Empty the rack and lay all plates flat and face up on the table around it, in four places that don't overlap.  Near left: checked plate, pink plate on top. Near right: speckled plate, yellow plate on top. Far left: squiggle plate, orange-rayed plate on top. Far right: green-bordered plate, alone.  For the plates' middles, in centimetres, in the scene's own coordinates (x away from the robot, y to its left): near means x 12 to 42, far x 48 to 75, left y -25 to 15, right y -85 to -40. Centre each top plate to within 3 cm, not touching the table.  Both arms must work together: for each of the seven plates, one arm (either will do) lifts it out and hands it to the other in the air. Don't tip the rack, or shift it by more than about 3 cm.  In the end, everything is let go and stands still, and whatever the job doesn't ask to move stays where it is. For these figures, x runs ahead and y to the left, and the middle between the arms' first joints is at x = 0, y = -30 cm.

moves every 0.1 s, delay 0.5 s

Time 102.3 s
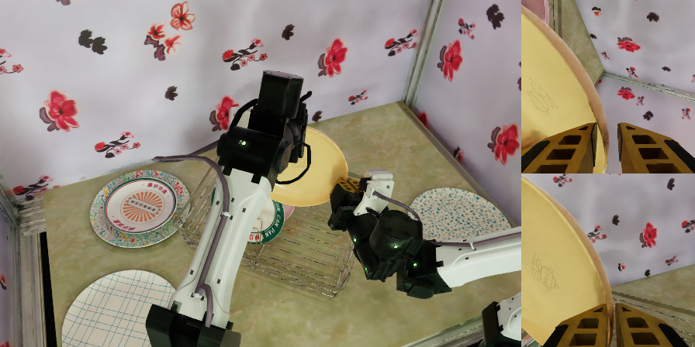C548 R536669400477496597594523523003 L514642408525551582507415551029

R501495499 L490482469
R508498503498501502498 L490491466497500505500
R514501507496501503498 L491504466493500510500
R526505514493502505498 L496522477490500516493
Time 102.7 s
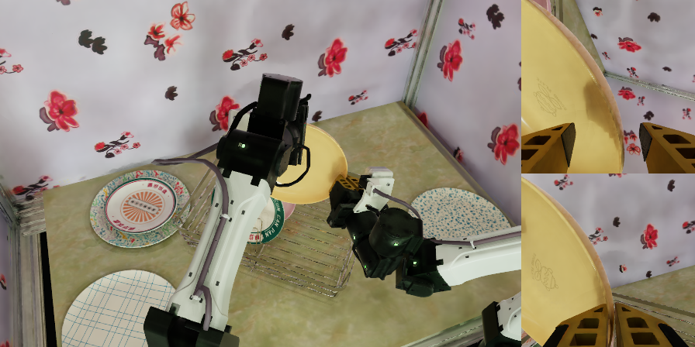C548 R536668400477495597594524523003 L513642407525551582507414551051

R536506518491503508498 L499533487489499520493
R532507514491502507498 L498530493491498519500
R533515512489502506498 L497531498492498519500
R532523511487501505498 L497534502491497519500
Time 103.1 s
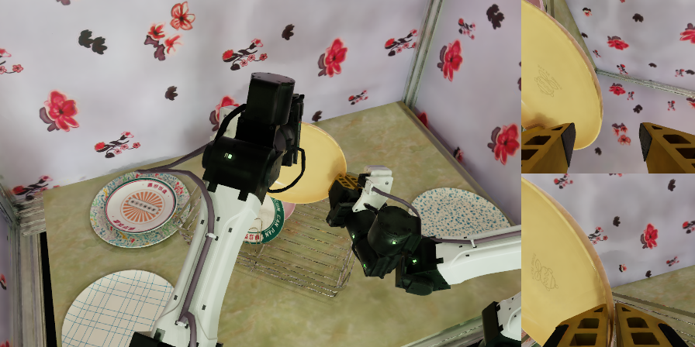C548 R536669402478497597595524522003 L510633398526546585506412546051

R538526514486502505498 L499539504490497521500
R542526513484503506498 L501544507489497522494
R543528511483503506498 L502547508489498523494
R539530508483503506498 L500545508489498522500
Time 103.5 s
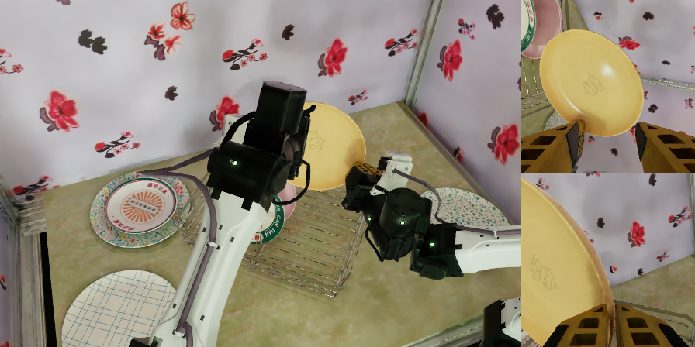C548 R545667408483501598593534516003 L512636394522552582516415550045

R538529506483503507498 L499546507489497523500
R539527505482503508498 L500549507488497525500
R535523502484503508498 L500548506489497524500
R535520500484503509498 L499550506488498525493
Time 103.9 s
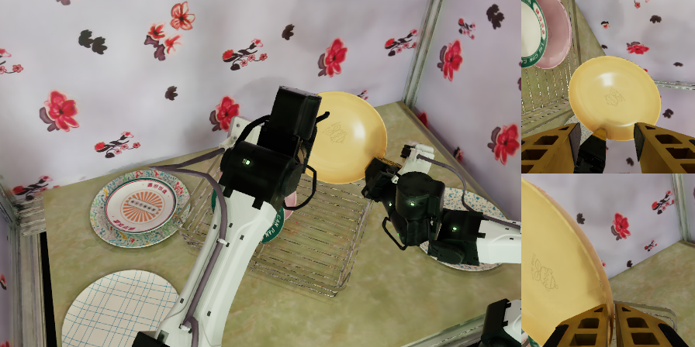C548 R557670414487512598590542507003 L513641395514556581526419552041

R534518499484504510498 L498550506488497526493
R530512498487503509498 L498546505489498524500
R530510497487504510498 L499549505488498525500
R531510495486504511498 L498550504489498526500
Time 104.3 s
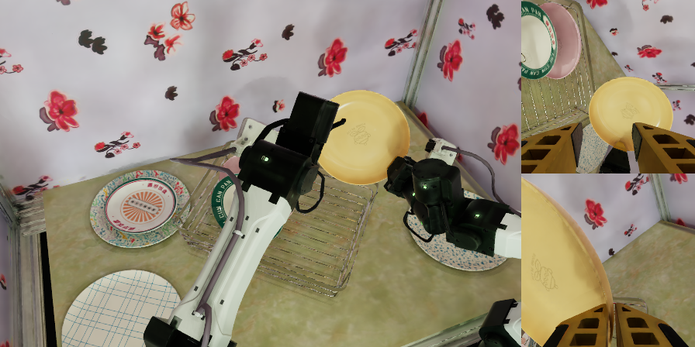C548 R570677419491528596587549494003 L514647397505560580537425555039

R526507495489504510498 L496545503489497524500
R527509493488504510498 L497549503489498526500
R528511491487504511498 L497549504489498527500
R523507492490503509498 L496544502490498525500
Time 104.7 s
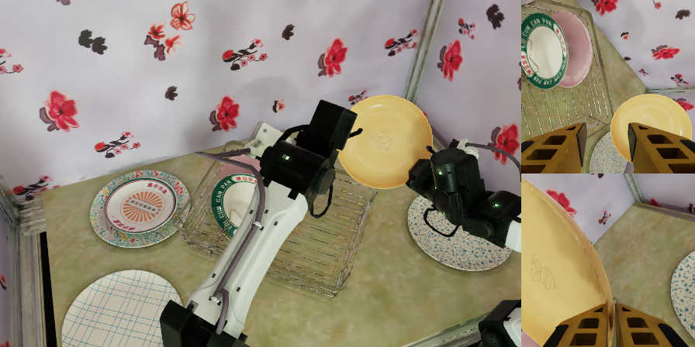C548 R582684420495543590582553479003 L516655399496563577547433558033

R524509490490504510498 L497546503489498526500
R524511488488504511498 L496549503489498528500
R520507490491503509498 L496544501490498525500
R522510488490504509498 L496545501489498527500
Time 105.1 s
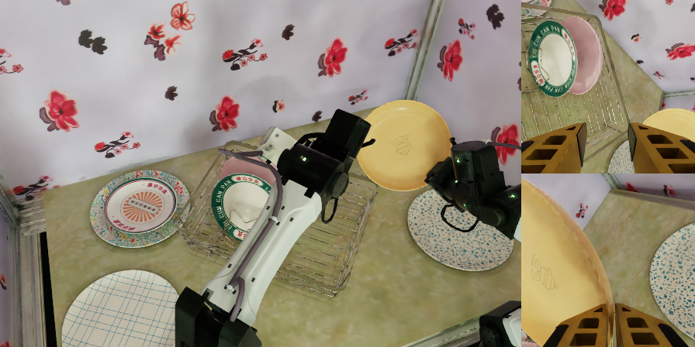C548 R594690420497558581573557462003 L517663400485565575556444560033

R521515486488503510498 L495546501490498528500
R517514488489502508498 L494541500490498526500
R519518487488503508498 L494542499490499527500
R518521485487501509498 L493543499490499528500
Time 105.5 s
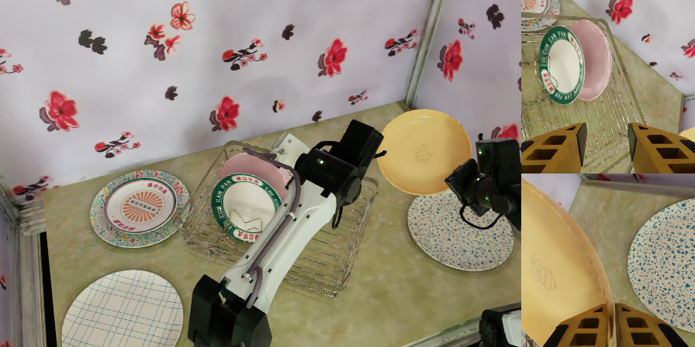C548 R604694418498567574564558449003 L519670402477565572562453562033

R516518486489500507498 L492540498490499527500
R517521484489501507498 L493544499490499528500
R515523482489500508498 L493546500490499529500
R514523483489499508498 L492542499491499527500
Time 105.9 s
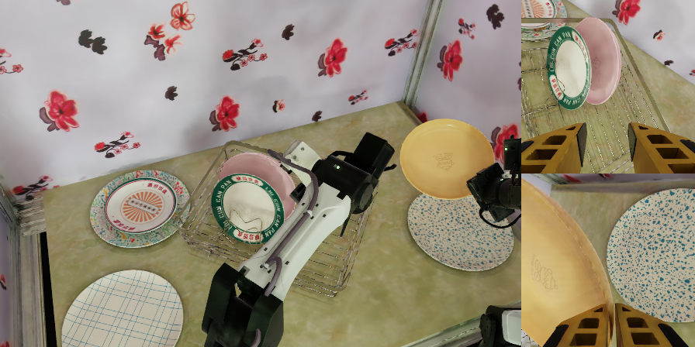C548 R613698415498575566552557437003 L520678404467563570568464564033

R513528482489499508498 L492544501491499528500
R508530482489498508498 L491542501491499527500
R506529483490498507498 L491539502492500526500
R501526484492496505498 L493532500493500522500
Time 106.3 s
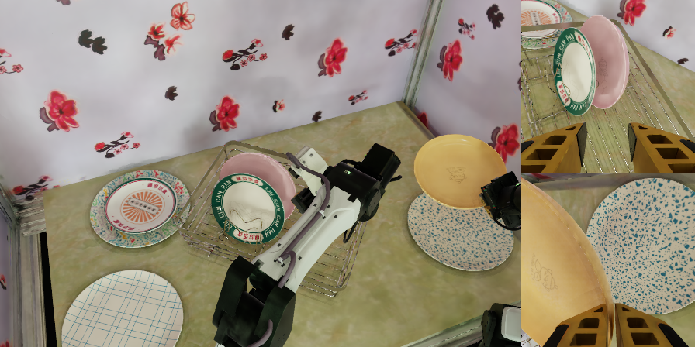C548 R621704411495582556541553426003 L520685406458560568572476565033

R496526484493495505498 L491528501494500520500
R495525485494495504498 L491527502495500519500
R495525486494496504498 L490530503494500519500
R495524488495496504498 L489531503494500519500
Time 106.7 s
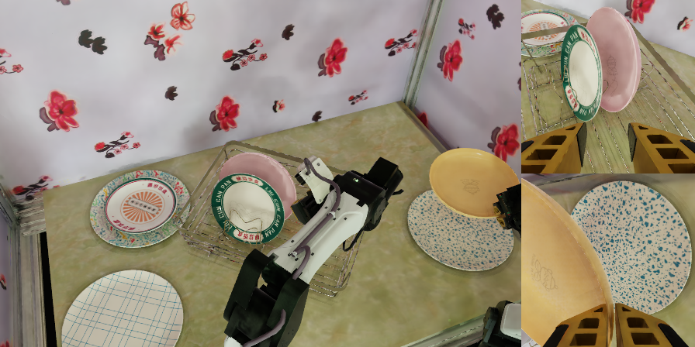C548 R628710408491587549532549419003 L520694407449556565574490566033

R496521490496497503498 L489529503494499518500
R495517492497496502498 L489525501494499516500
R495515494498496501498 L488523501494499514500
R494516495499496501498 L487522502494499513500
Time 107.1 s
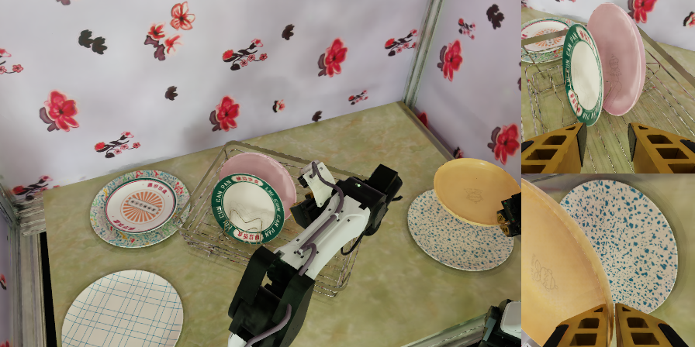C548 R630715406489589545529546416003 L519698409445553565575496566033

R494518495499496501498 L485523503494499513500
R494517494499496501498 L484522502494498513500
R495513495499496501498 L485521501494498513500
R495510496500496500498 L487519499495498512500
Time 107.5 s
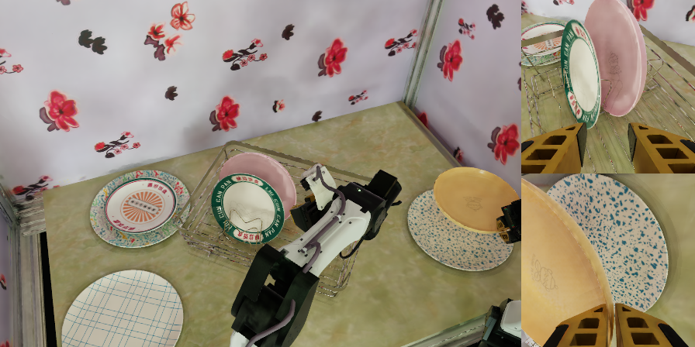C548 R631718404487590542528544415003 L519701410444551565576500565033

R495510496500496500498 L488519498494498512500
R494510495499496501498 L487519497494498512500
R494510494499496501498 L487518497494498512500
R495508495499497501498 L488517497494498511500
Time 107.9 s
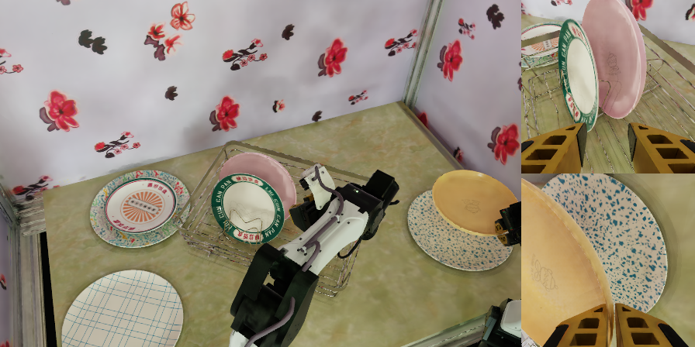C548 R631721404486590541528544414003 L518702411444550566576501565033

R496504497 L491513496495499509500
R498501499 L494506496497499506500
L496500496498500504500
L498499498
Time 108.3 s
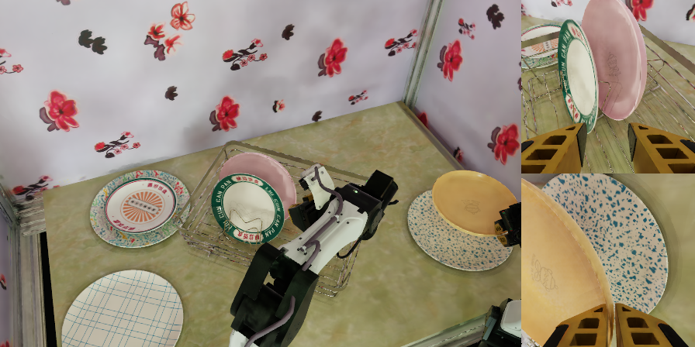C548 R630722404486590542529544415003 L518703412443549566576502565033

hold
hold
hold
hold
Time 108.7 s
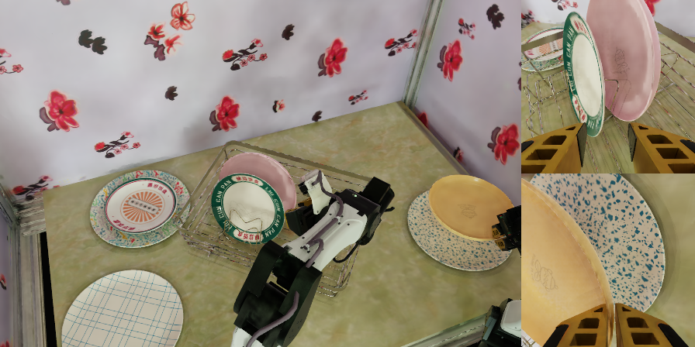C548 R629723403484590541530543415003 L516707411438547563575510565033

hold
hold
hold
R500506500 L497501503
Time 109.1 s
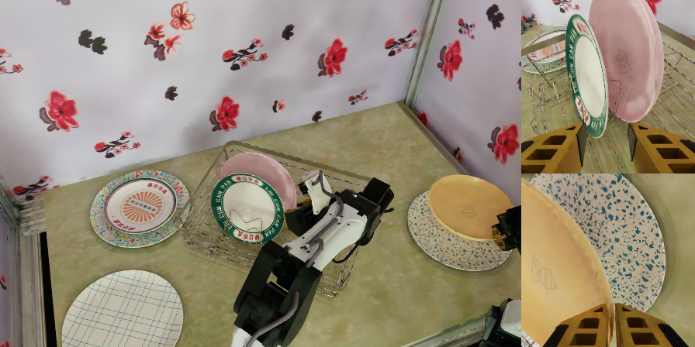C548 R629723403484590541530544415003 L515707411438546563575512565033

R500512500499500499498 L493503507501499499500
R500519501498500499498 L490505511502498498500
R502522502498501498498 L489504515503498497500
R503525503497501497498 L491505516504498496500
R503526503497501497498 L494506516504499496500
R504522504497502496498 L496506515504500496500
R505519504498502496498 L498507515503500496500
R505512503498502496498 L498508514503501496500
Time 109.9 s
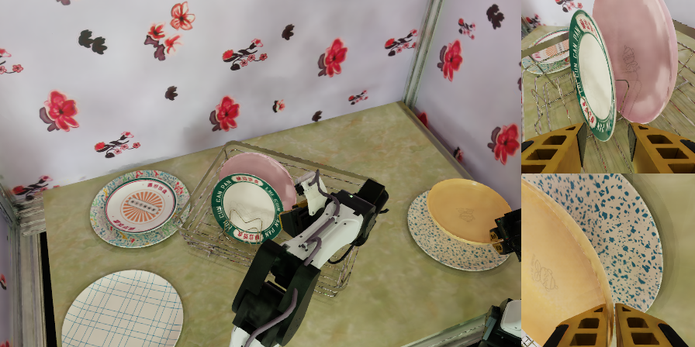C548 R629727402484590540530543415003 L512709411436546561574516566033

R506508502498503497498 L499507515504501496500
R505505502498502498514 L499508514503501496500
R504505501498502498514 L500506515503501495500
R503505499497502498511 L503505513503501495500
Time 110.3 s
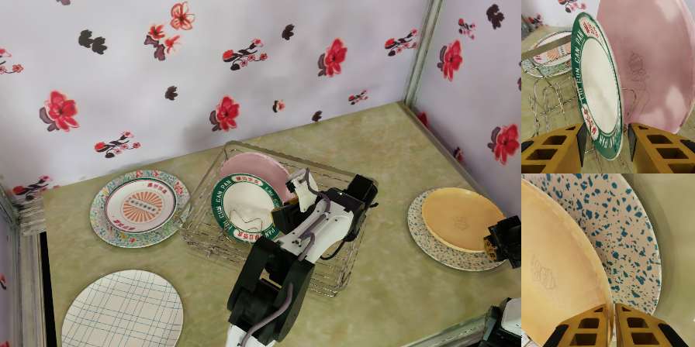C548 R628734402484591538531541414003 L508710414434546560572515567033

R502505498497502499500 L504505510503501495500
R503499494496502499500 L506506508503501495488
R504492492497501499500 L506506506503501495488
R504483489 L505505505503501495485
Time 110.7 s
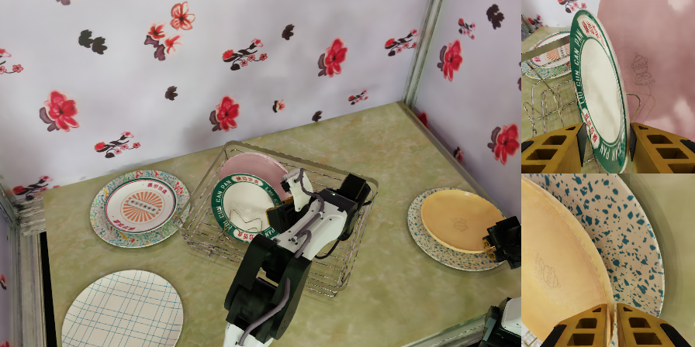C548 R629735403486591539532542415011 L505712416434545560572516568033

R504476488 L503505504502501496490
R506469489 L503503504502501496490
R506467489 L504500505502501495495
R504469487 L504499505503501495491
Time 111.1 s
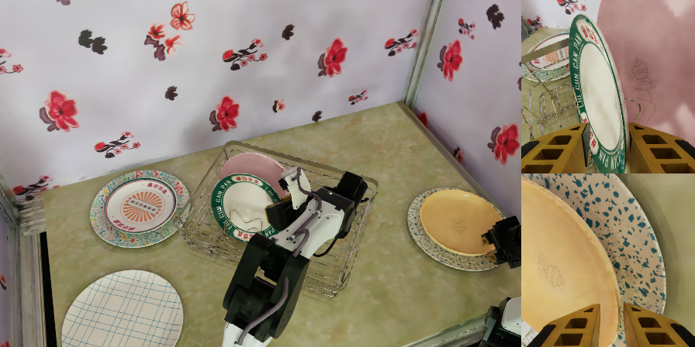C548 R629735403486591539531541414016 L504711417434545560572515568024

R502469486 L504499505503501495494
R497469490499496501500 L503498504502501496495
R494468495500494501500 L502498503502501497500
R489468499501492502506 L503494502504500496500
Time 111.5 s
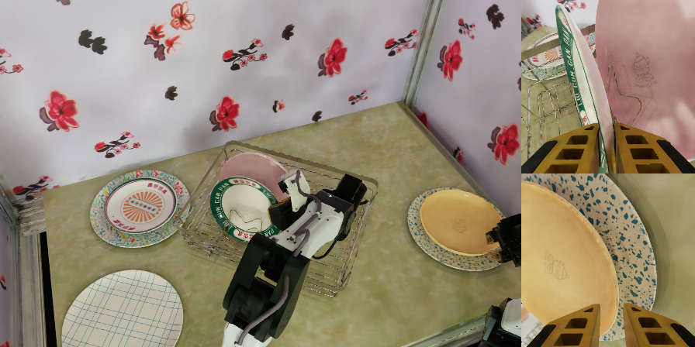C548 R630730402487591539530541414016 L504713417434545560572516568007

R486467502503490503506 L504490501506500495496
R483469504504489504506 L503486500508500494496
R481470506504487504500 L503482500510500494496
R480472507504487504500 L504477500511500494496
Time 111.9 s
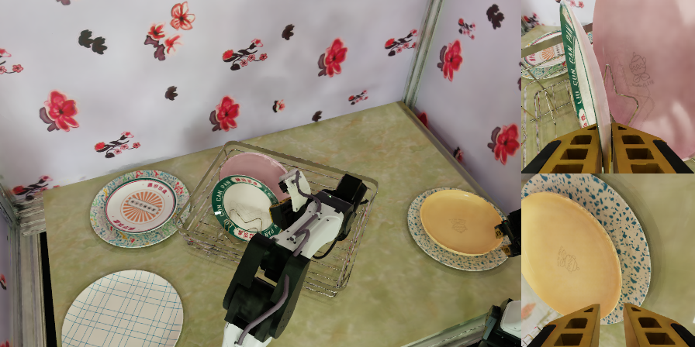C548 R631722400488592538531540414016 L505713417435545561573514567005

R480473508504487504500 L505472501512501495496
R480476508503487504505 L506464504513501497496
R481477508503487505505 L508456507513501499496
R481477508503487505505 L509445511513501501496
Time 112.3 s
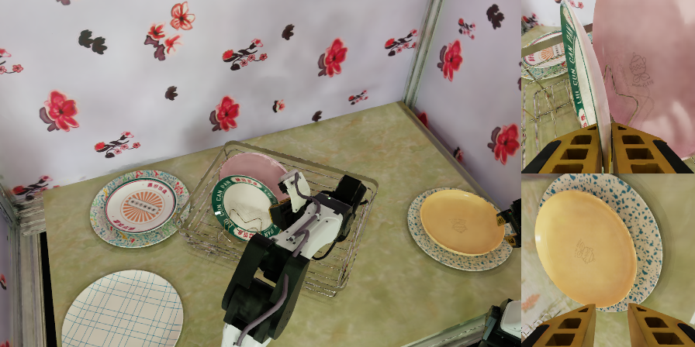C548 R630715403485590540536543417024 L505713417435545562573513567005

R481477508503487504500 L509435513513501503496
R480477508504487504500 L509422515515501505496
R480478507504487504500 L509416514515500506496
R485483503502490504500 L507430509513500505496
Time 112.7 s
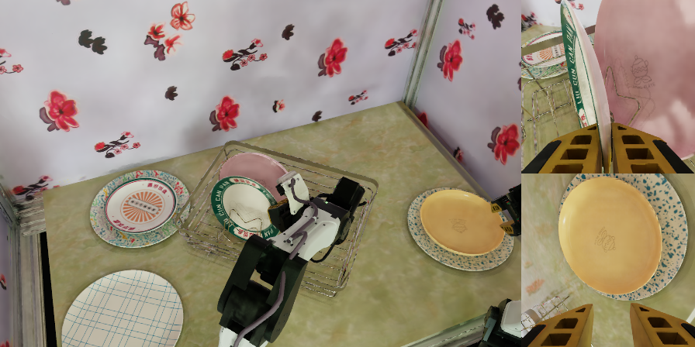C548 R626708406479588542544547423028 L504712417437544564574509567005

R488488500501493504500 L505442505511499503496
R488487501501493504500 L506445497507501507496
R486484504502491504500 L509435494506502510496
R486482505503491503500 L510432493506502511496
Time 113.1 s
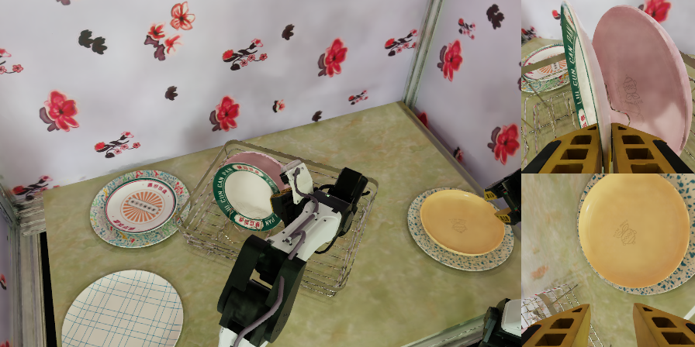C548 R622703411473586543551551430031 L506704420437539567575509565005

R484481506504490503506 L517426492503505514496
R482480506504489504506 L521424491500508517496
R485483505503490504500 L517435491501506514496
R485482506503490504500 L520441493499508516496
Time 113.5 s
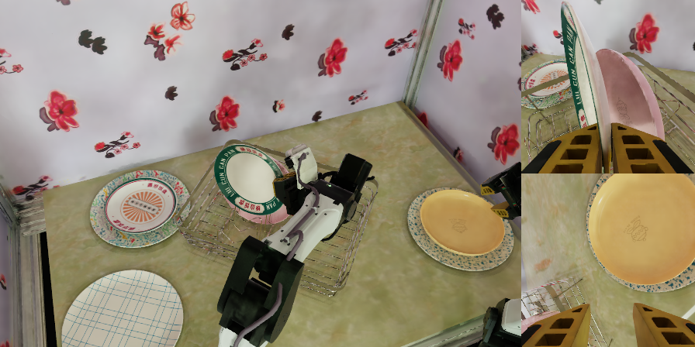C548 R620700412470585543553553434031 L507696423437535569576511564005

R484481505503489504500 L523444496497510517496
R481477507504488504505 L528442501496512518496
R480476508505487504505 L534445505496514518496
R479477508504487504500 L537462510494516520496
